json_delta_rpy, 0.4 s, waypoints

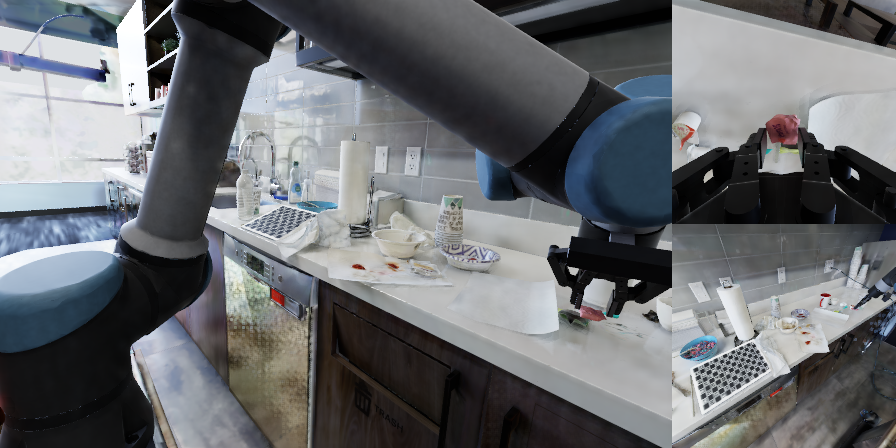R 590 -339 91, 47 13 -87, -26 97 0, 29. Camera 18 -437 287, 62 75 -22, 77 -63 4

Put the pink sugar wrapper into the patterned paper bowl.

{"arm": {"position": {"x": 96.2, "y": 94.7, "z": -4.4}, "rotation": {"roll": 0.0, "pitch": 0.1, "yaw": 14.2}, "grip": 0.00}}
